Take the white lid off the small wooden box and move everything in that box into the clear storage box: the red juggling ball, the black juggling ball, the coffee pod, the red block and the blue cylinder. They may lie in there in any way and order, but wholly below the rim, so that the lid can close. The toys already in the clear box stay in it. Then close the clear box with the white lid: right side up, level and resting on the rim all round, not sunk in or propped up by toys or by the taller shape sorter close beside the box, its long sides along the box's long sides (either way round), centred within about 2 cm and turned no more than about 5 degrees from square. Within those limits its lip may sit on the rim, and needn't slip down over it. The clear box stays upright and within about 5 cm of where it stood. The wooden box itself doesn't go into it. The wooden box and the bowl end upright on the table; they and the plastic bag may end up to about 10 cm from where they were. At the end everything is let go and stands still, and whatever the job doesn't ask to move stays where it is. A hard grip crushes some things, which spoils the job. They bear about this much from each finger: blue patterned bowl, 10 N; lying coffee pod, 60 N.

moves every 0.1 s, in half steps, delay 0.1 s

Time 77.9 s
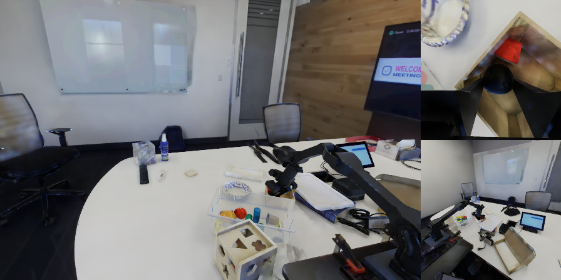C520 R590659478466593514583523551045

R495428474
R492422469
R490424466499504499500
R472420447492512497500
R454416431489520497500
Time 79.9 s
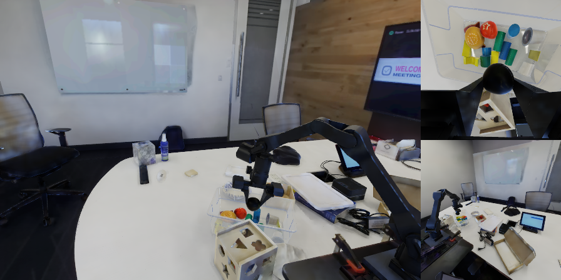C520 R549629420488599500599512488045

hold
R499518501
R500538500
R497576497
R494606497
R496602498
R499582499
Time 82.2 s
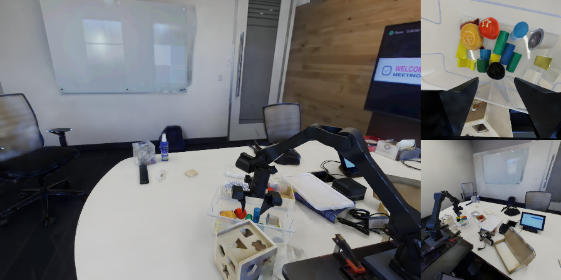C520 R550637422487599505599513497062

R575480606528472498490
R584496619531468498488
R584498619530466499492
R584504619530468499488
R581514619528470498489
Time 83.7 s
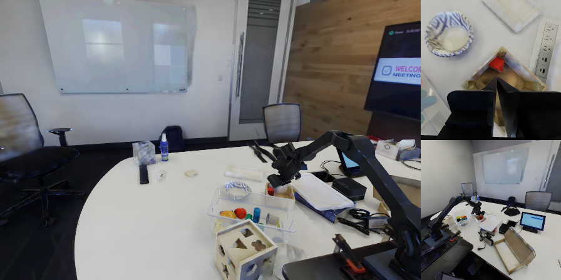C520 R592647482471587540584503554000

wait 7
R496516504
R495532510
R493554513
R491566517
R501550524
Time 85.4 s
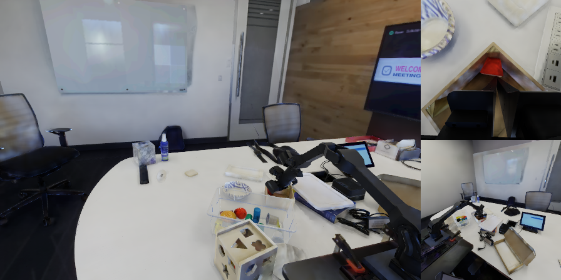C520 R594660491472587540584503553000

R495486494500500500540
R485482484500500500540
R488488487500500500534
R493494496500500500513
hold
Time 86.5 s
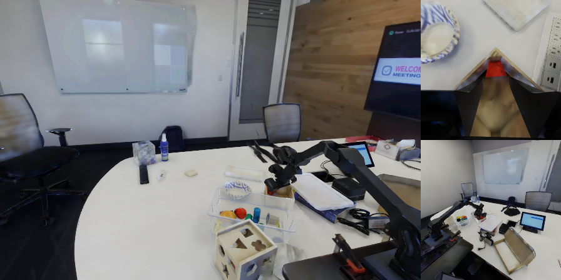C520 R592657491472587540585503553046

R494524511
R494514505
R497506503
R499502501500500500494
R500502500500500500494
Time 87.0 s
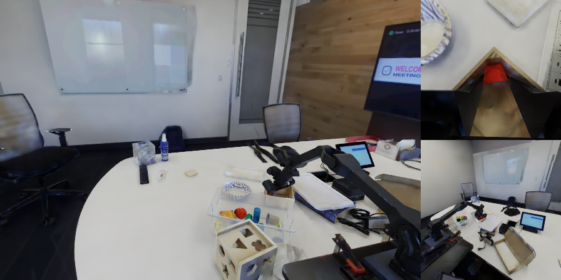C520 R591661493473588539586504551045

R499502499500500500488
R499502499500500500488
R499500501500500500494
R503502500500500500488
R500500500500500500494
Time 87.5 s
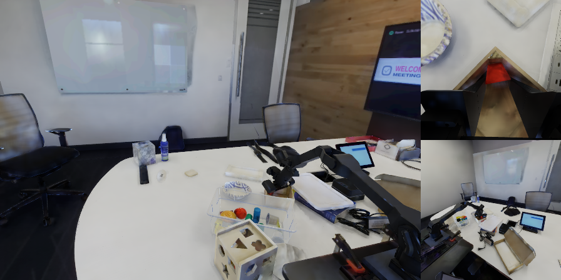C520 R591661493473588539586504551036

R499500499500500500494
R500500500500500500494
R500500500500500500504
hold
R499504499
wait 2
R503486494
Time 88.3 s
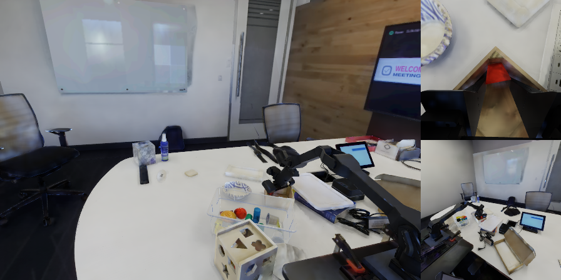C520 R591661493473588539586504551035

R506470489
R512446481
R515428475
R512422466500504500500
R505424462500506500500
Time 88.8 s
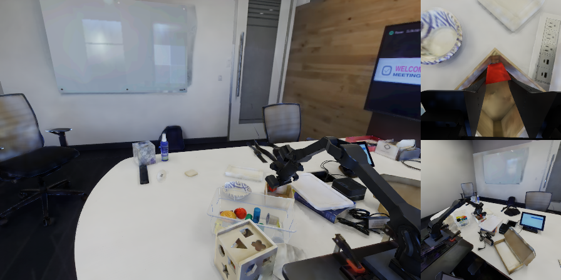C520 R594650488473588539586504550035

R481430439497522500500
R456438415496536501500
R439444398496548501500
R435448390496550501500
R431460386496554501500
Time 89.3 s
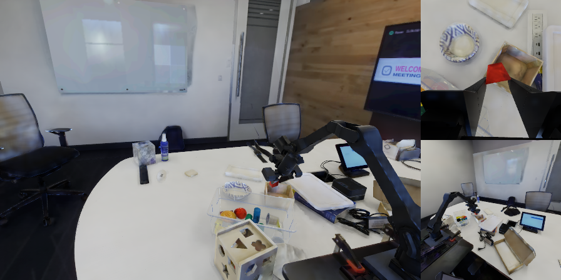C520 R585634469485589542597504526035

R431474383494556503500
R429492380494556503500
R429500380494556503500
R435508390493554501500
R441508399493548501500
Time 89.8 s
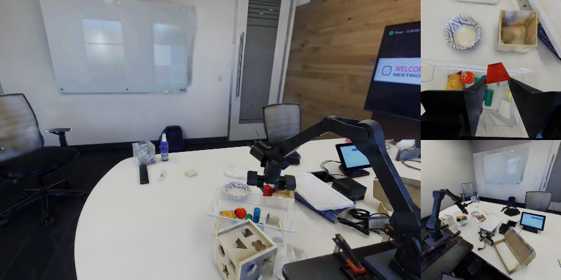C520 R567629440508591541597502478035

R460506431496534501500
R473502457499522501500
R488500484500508500500
R499498496
hold
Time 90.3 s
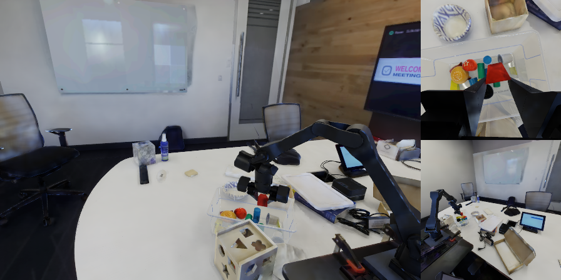C520 R560630428517591537590500457035

hold
hold
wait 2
R500516500
R500532503
R503566503
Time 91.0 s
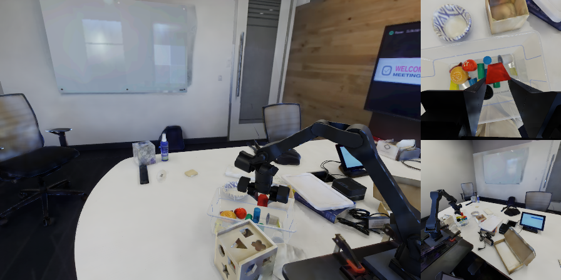C520 R560632428517591537590500457035

R504592504499498501500
R503588503
R500568500
R500544500
R499532499
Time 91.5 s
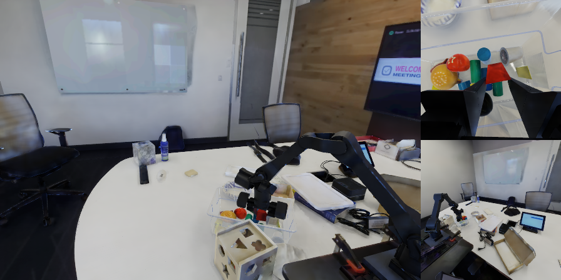C520 R561650428516592537591501458035

R499516501500500500518
R500508500500500500518
R499502499500500500512
hold
hold
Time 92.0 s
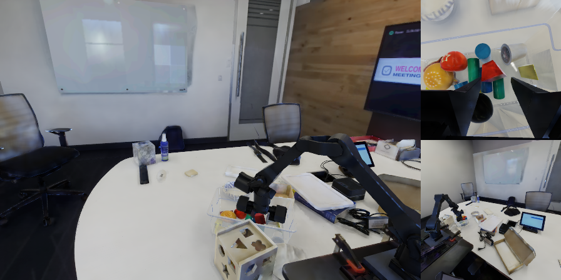C520 R561653428516592537591501458053

hold
hold
hold
hold
hold
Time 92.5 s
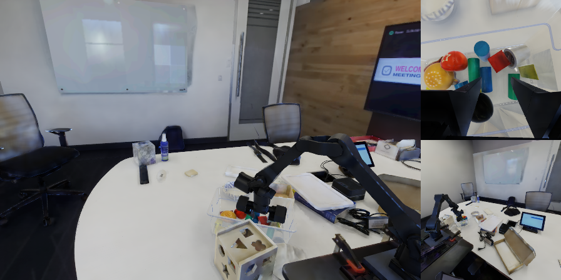C520 R561653428516592537591501458053

hold
hold
R501484501500502500500
R500470500497504500500
R503434500497508503500
R508408500496512504500
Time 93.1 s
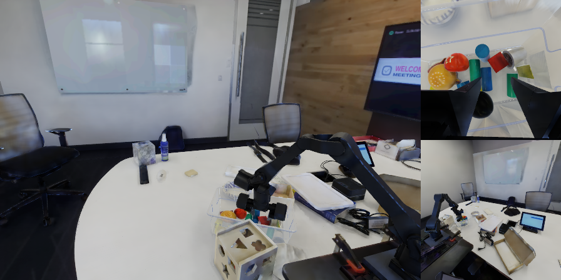C520 R561648428517592535590500456053

R542418510493520507500
R573438522491526508500
R611472533488534511500
R633492539488536511500
R642500543487538512500
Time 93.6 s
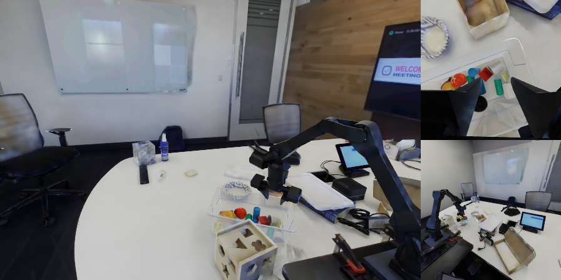C520 R577633433517595525578502437053

R640498541487538512500
R639498542488538511495
R642500540488538511495
R640504541487536512500
R642506543488534511500
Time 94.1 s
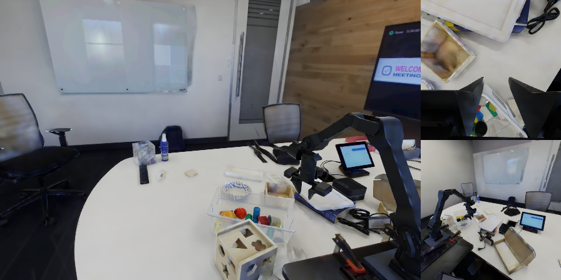C520 R613633444513599509551501414046

R640512541490532510500
R640514541490532510500
R626516538490528510500
R613516536493524510500
R579512522494516505496
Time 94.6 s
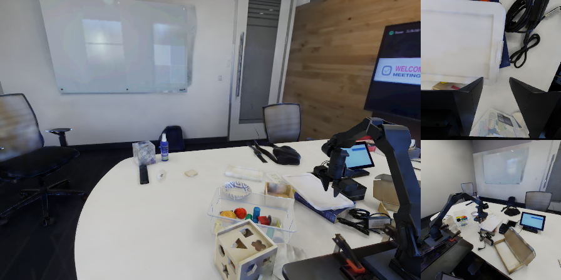C520 R646636455505600498525497403047

R549506514497510503500
R518504508
R507502502
hold
hold
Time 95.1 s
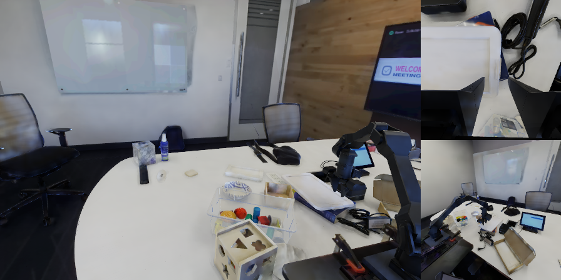C520 R655638457503600496519495402042

hold
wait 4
R499510501
R497522503
R499542501
R499554501
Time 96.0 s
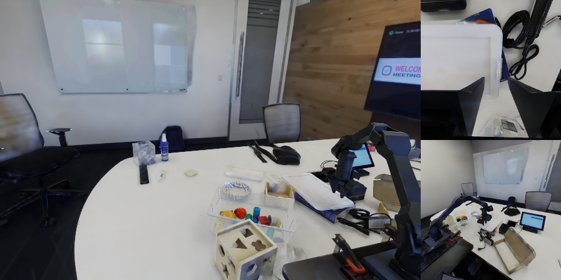C520 R655641457503600496520495402042

R499552499
R500540500
R501530499
R501524499
R500516500
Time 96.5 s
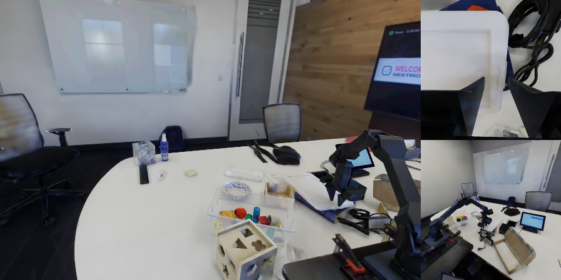C520 R654651457503600496520495402042

R499506499
R500502500500500500460
R501502499500500500460
R500502500501500501473
R500502500500500500478
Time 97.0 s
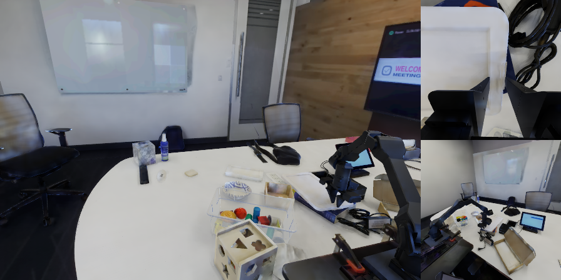C520 R654652457503600496520495402024

R500500500500500500478
R499500501500500500478
R500502500
hold
hold
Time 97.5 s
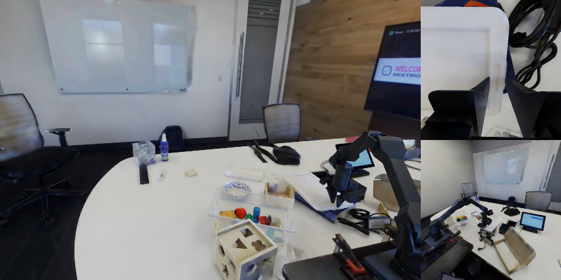C520 R654652457503600496520495402023

R500486500
R499470499503500500490
R493442493504496502490
R486422485504494502490
R460414466503482500490
R434418447501472501490
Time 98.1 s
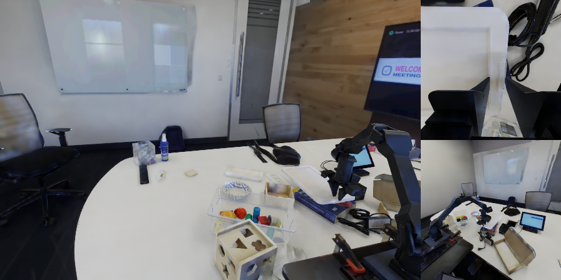C520 R652640455502600499523498403023

R411438435500456500490
R404452436501446499490
R396474436499436499490
R391490440499432499490
R387498444500438500490
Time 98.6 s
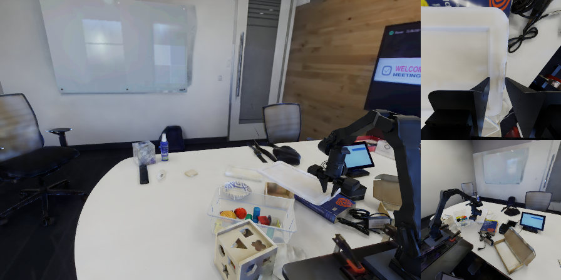C520 R629628439501600499562498422023

R386504446501442499490
R383508448500450500490
R381510452500454500490
R390510458500462500490
R399510463500466500490
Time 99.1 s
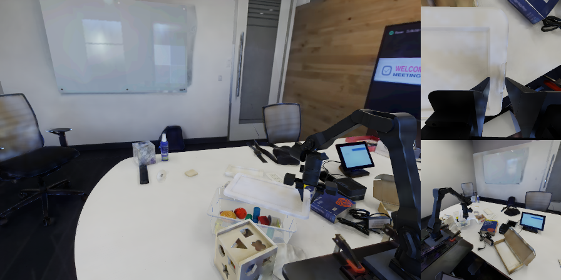C520 R601629427502600500591499459023

R429506474500476500490
R455504484501484501490
R480500497501494501490
R493500498
hold
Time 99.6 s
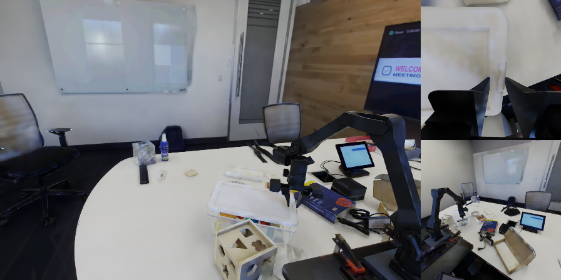C520 R588631422501600501596499474023

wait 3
R499512499
R499524501
R500530500499500499490
R500528500
R500524500
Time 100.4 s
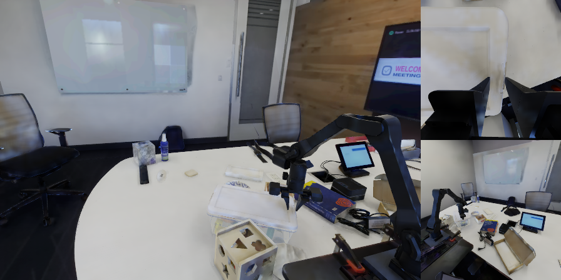C520 R588635422502600500596498473023

R500522500
R500512500
R500504500
R500500500500500500514
R500498500500500500506
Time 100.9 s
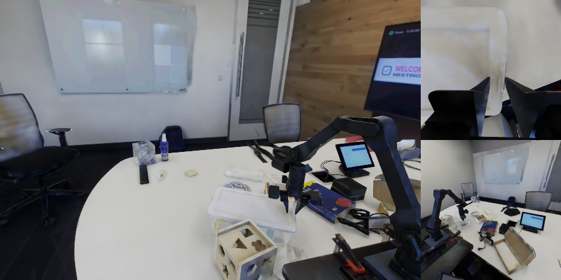C520 R588638422502600500596498474023

R500494500500500500513
R500488500
R500492500500500500506
hold
hold
